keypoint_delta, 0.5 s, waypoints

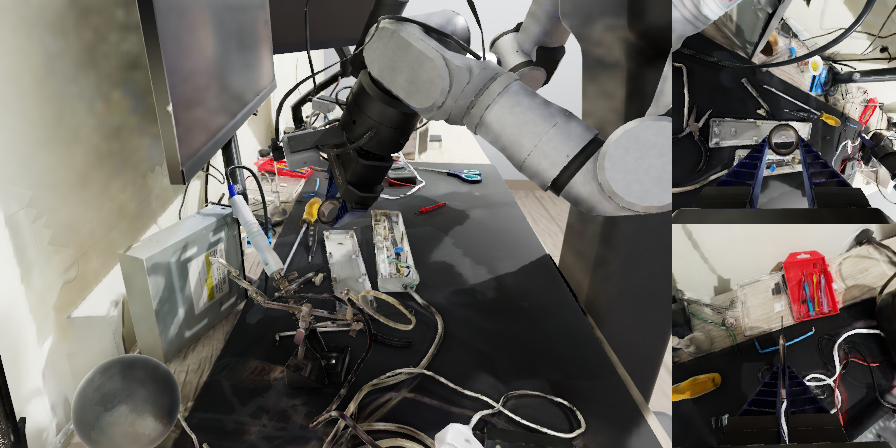R -15 351 1094, -52 82 23, 40 -1 92, 8. L -7 288 695, -38 84 38, -24 -49 84, 43. Camera 406, 0 41 91, 100 1 0

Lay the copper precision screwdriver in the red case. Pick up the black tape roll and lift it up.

R437487581493492509487493495 L489456532567493527556457608
